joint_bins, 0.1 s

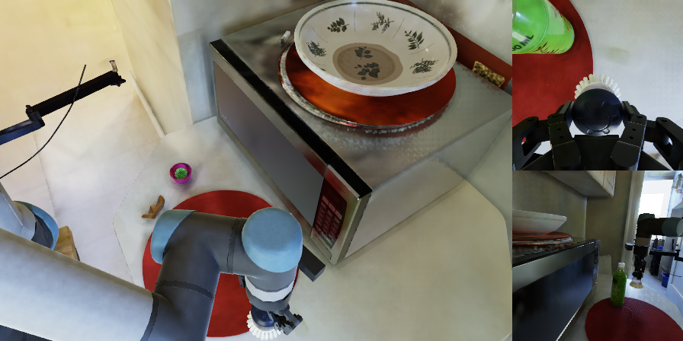R joints -217 -80 123 -132 -90 -51, 446 -168 135, -1 0 -100, 25 -97 0, 56. Camera 321 -359 850, 29 54 -79, 88 -47 0

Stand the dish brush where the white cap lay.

130 141 116 127 127 126 47
